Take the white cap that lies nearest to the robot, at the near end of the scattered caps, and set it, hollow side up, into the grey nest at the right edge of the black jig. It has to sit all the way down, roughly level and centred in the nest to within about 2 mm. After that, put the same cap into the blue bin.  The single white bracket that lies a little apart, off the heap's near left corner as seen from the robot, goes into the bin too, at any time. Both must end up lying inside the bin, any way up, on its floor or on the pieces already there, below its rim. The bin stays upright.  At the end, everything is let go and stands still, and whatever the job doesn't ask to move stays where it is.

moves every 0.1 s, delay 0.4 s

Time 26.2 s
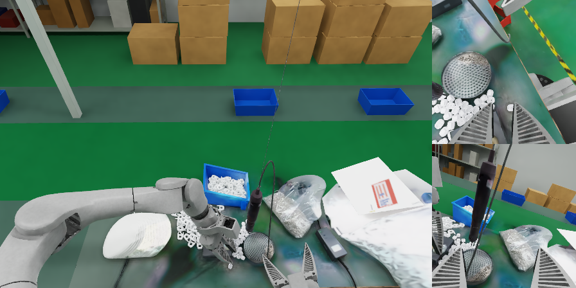C546 R553701334493535593594471518119e534663172 L514734340536592484461499408032e413622317

L498507497
L498507497
L498508497
L498508497e498508499
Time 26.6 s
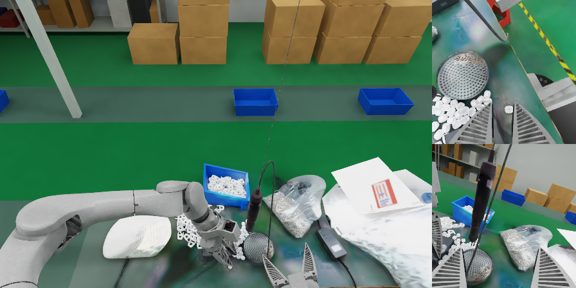C546 R553701334493535593594471518119e534663172 L514735339536592484461499408032e413623317

L498507497
L498506496
L498506497
L498506498
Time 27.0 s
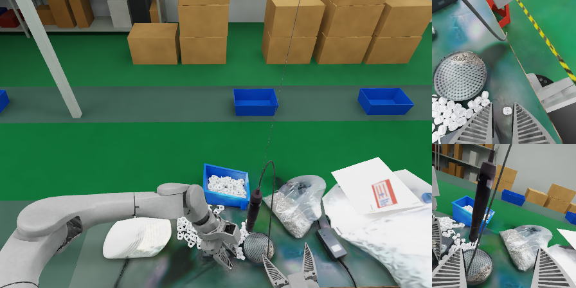C546 R553701334493535593594471518119e534663172 L514737338536592484461499408032e413624317

L498505499
L498504500
L498503501
L498503501
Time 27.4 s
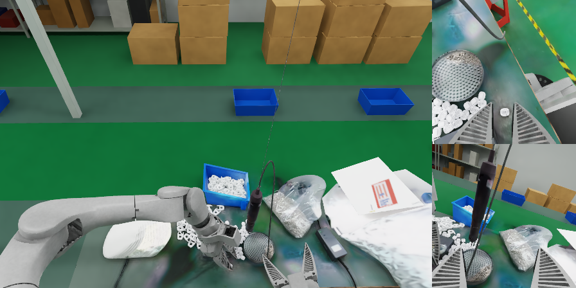C546 R553701334493535593594471518119e534663172 L514739337536592483461499408032e412626317

L498503501
L498503500
L498503500
hold
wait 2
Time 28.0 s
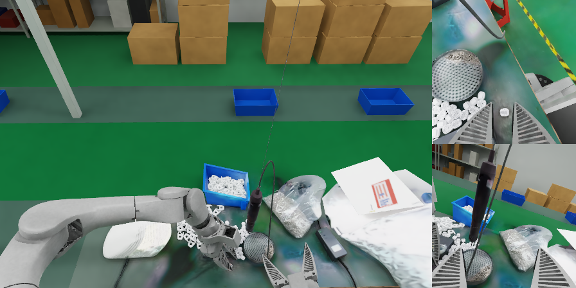C546 R553701334493535593594471518119e534663172 L514739337535592484461499408032e412626317

hold
L500502499500500500495
L500503499500499500495
L501504499500498500493
L500505498500497500500
L500504498500497500500
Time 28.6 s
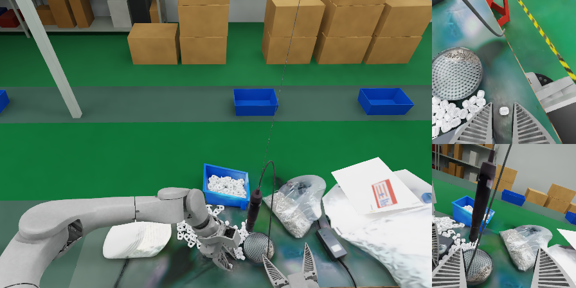C546 R553701334493535593594471518119e534663172 L514740337535592484461498408032e412627317

L500503498499497499500
L501501498
L500502498
L501502498
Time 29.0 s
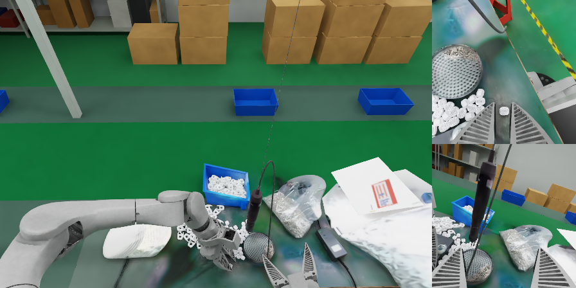C546 R553701334493535593594471518119e534663172 L514742337535593486463499407024e412628317

hold
hold
hold
hold
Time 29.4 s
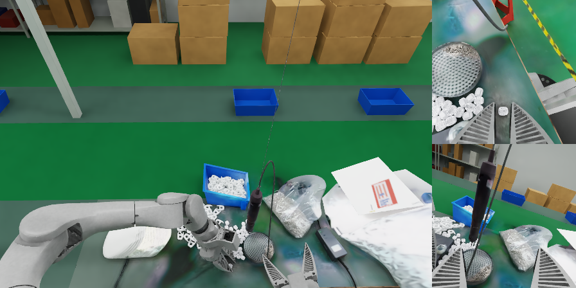C546 R553701334493535593594471518119e534663172 L513743336536592486465499406024e412629317

L501499500500499500495
L501499500500499500495
L500499499500500500490
L500499499500500500490
L500499500500500500492
L500499500500500500493
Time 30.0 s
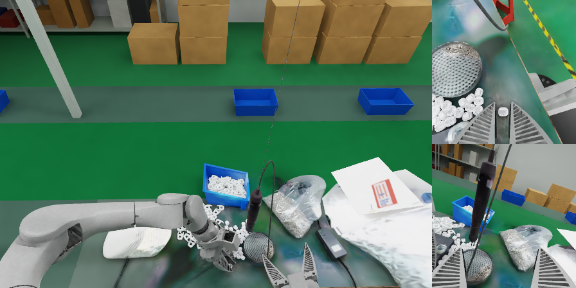C546 R553701334493535593594471518119e534663172 L514744336536592486466499406021e412629317

L500500500500500500495
L500500500500500500495
L500494500500496500505
L500488501500492500500
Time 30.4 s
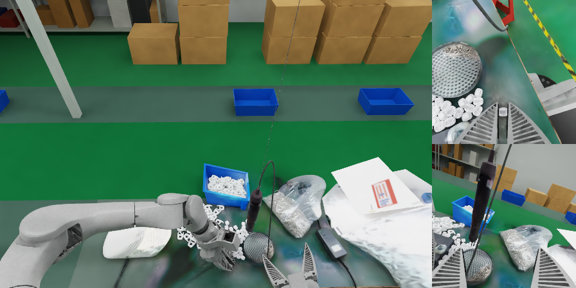C546 R553701334493535593594471518119e534663172 L514744336536592486466499406014e411629317

L498489501500492501500
L497490502500493501500
L498489504500493500500
L498488505500493500500
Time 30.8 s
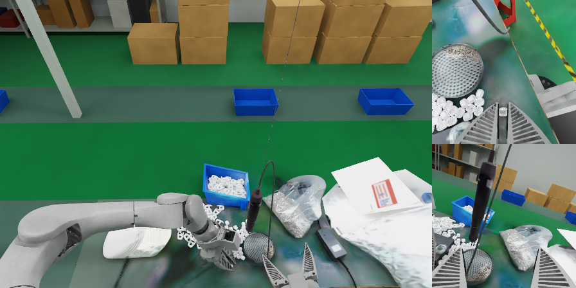C546 R553701334493535593594471518119e534663172 L514741336537592487469499405014e411629316

L498490504500494500500
L498496508500494500500
L498501513500494501500
L498502515500495501500
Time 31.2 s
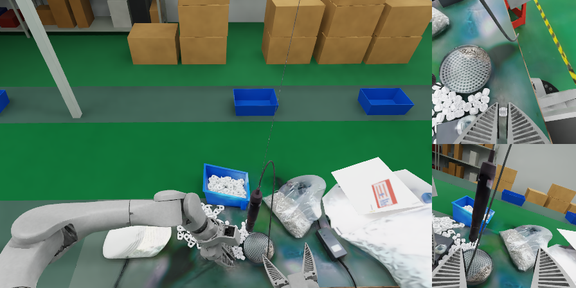C546 R553701334493535593594471518119e534663172 L514736337538592491480499402014e408628315

L499501513500496500500
L499501511500496500500
L500501509500496500500
L500501508
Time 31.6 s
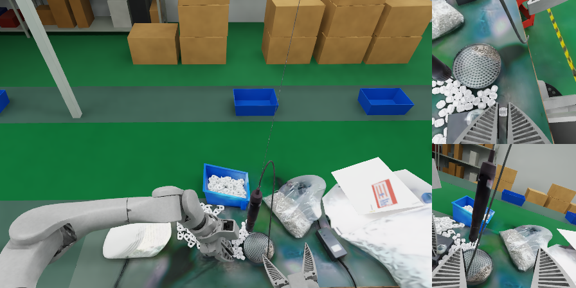C546 R553701334493535593594471518119e534663172 L513734341538592494488499401014e407628315

L500502507500498500500
L500501508
L501501508
L501500507500499500500
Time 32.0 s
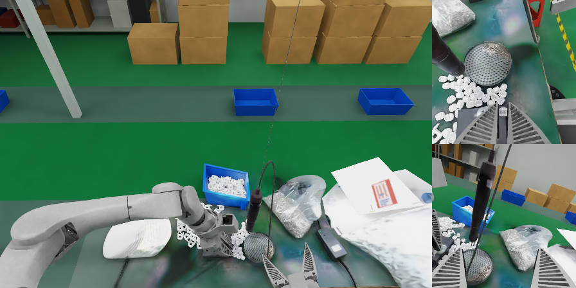C546 R553701334493535593594471518119e534663172 L513734345538592496493499400014e408629315

L501501508
L500500507
L500500507501499500500
L500501507
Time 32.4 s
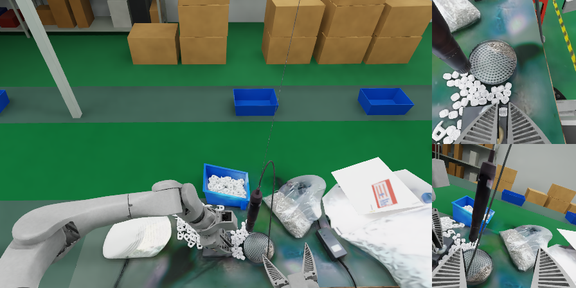C546 R553701334493535593594471518119e534663172 L512735347539592496495498400014e408629315

L500501507
L501500507
L501500507501499500500
L501501505
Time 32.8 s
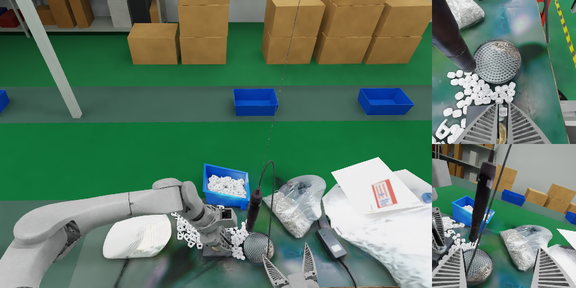C546 R553701334493535593594471518119e534663172 L512735349538592497497498400014e409629316

L500502504
L500504503
L500505504
L501505504
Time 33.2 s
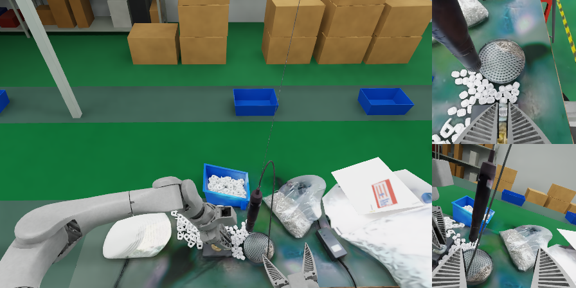C546 R553701334493535593594471518119e534663172 L512735351539592498498498400014e409629316

L501504503
L501502501
L501502501
L501502501
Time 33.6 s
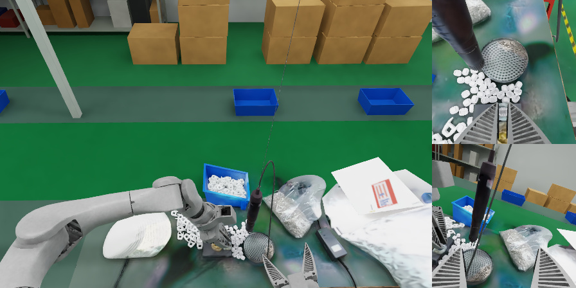C546 R553701334493535593594471518119e534663172 L512736353539592498499498400014e410629316

hold
hold
hold
hold
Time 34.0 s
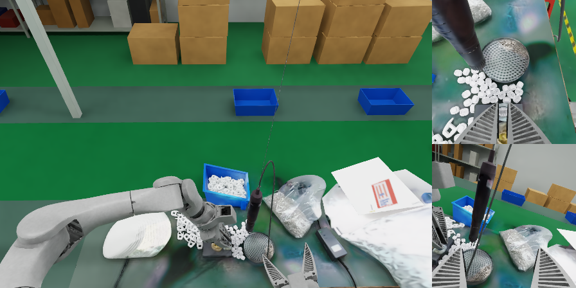C546 R553701334493535593594471518119e534663172 L512736353539592498499498400014e410629316

L499502500500500500509
L499504500
L499503500
hold
hold
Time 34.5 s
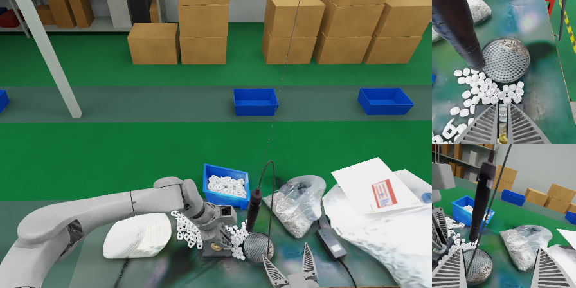C546 R553701334493535593594471518119e534663172 L512736353539592498498499400014e410629316

hold
hold
hold
hold
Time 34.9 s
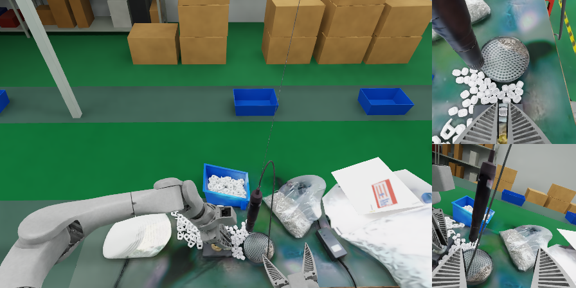C546 R553701334493535593594471518119e534663172 L512737353539592498498499400014e410630316

hold
hold
hold
L500500501500500500514
L500500501500500500505
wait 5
L500495500500500500506
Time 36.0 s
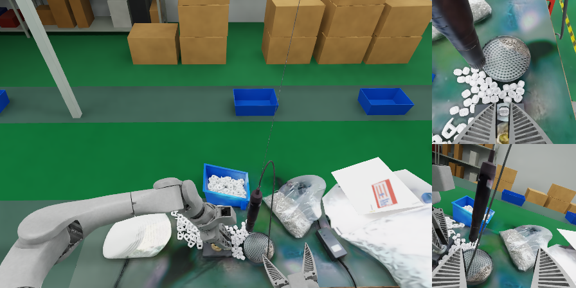C546 R553701334493535593594471518119e534663172 L512737353539592498498499400020e410630316

L500490500500500500507
L500491499500500500505
L500495499
L500498499
L500498499
L500498499
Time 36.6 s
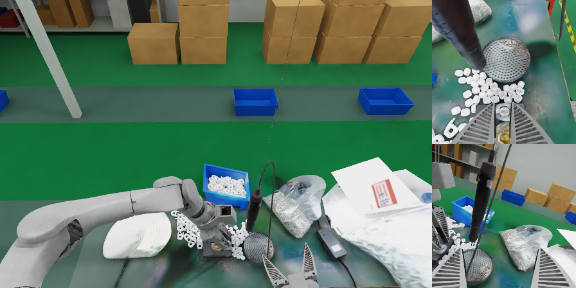C546 R553701334493535593594471518119e534663172 L512736354538592499498499400024e410629316

L500498499
hold
hold
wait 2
L500502499
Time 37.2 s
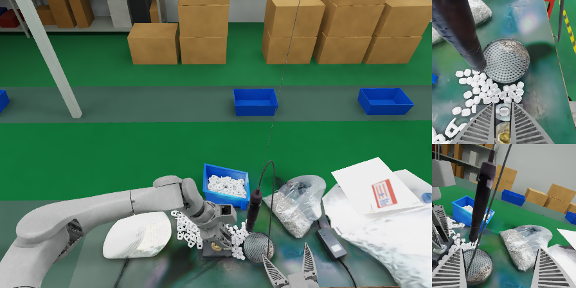C546 R553701334493535593594471518119e534663172 L512735353538592498498499400025e410629316

L500504499
L500506499
L500506499
L500506500
L500506500
L500505501
L500504501
L500503502
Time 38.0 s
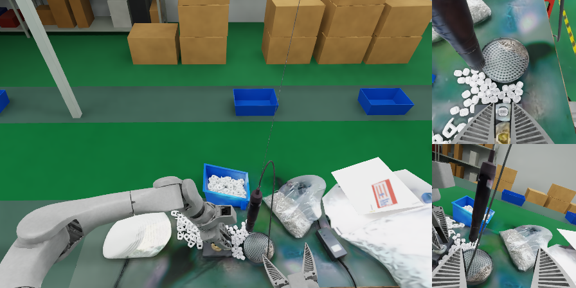C546 R553701334493535593594471518119e534663172 L512736353538592498498498400025e410629316

L500502502
L500502501
L500502501
hold
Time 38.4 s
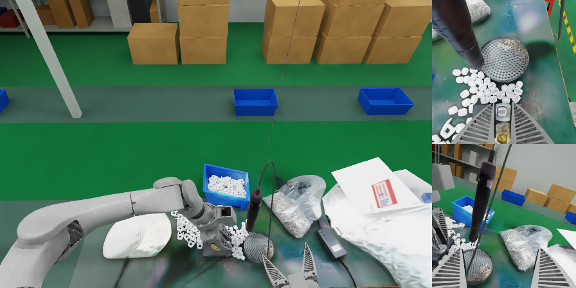C546 R553701334493535593594471518119e534663172 L512737353539592498499498400025e410630316

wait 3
L500500500500499500495
L500500500500499500495
L500500499500500500490
L500499499500500500490
L500499500499500500492
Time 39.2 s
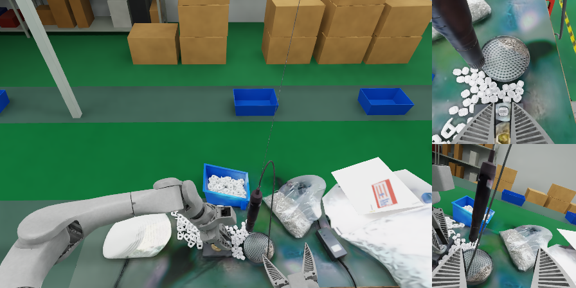C546 R553701334493535593594471518119e534663172 L512737353539592498498499400024e410630316

L499500500499500500493
L500500501500500500495
L501500500500500500495
L501496500500500500505
